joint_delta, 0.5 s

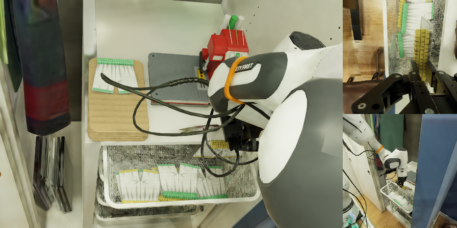R joints 16 -2 -38 -146 0 146 66, 421 -166 140, 0 3 -100, 100 4 0, 17. Camera -10 184 885, 55 -22 -81, -9 -98 20

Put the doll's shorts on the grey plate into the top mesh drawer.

R417750633553788653298483
